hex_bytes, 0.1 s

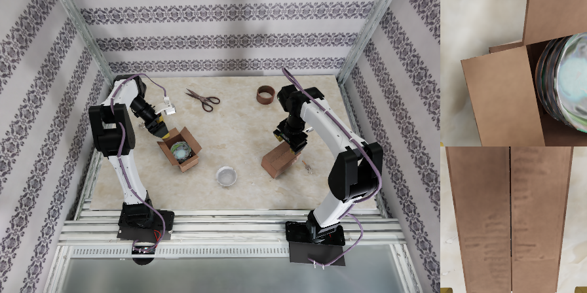R 225 770 450, 1 100 -1, 60 -2 -80, 51. L -243 816 551, 48 86 -19, 37 -39 -85, 71. Camera 925, -2 87 50, 100 2 0

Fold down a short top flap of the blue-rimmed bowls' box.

80180D80B7F57FF8006FA7F57F58187FA7FA8003EC
